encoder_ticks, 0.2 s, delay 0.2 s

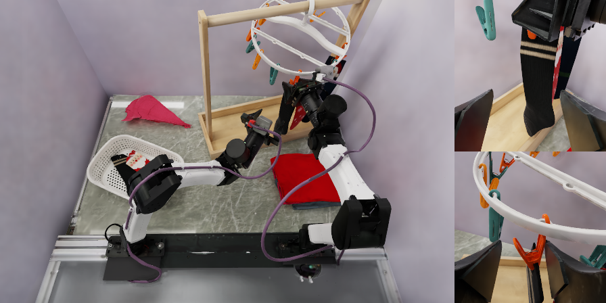R joints 3 77 61 27 -17 4, 443 -226 388, 92 35 18, 36 -93 0, 52. L joints -60 116 76 61 -25 10, 356 -160 309, 78 -52 34, -55 -84 -1, 83. Camera -176 5 957, 52 -2 -85, 0 -100 2
2080,2920,2739,2357,1850,2089,52,1367,3364,2910,2744,1767,2165,83

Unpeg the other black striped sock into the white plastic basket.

2015,2967,2783,2342,1708,2109,47,1351,3653,3231,2888,1706,2293,83
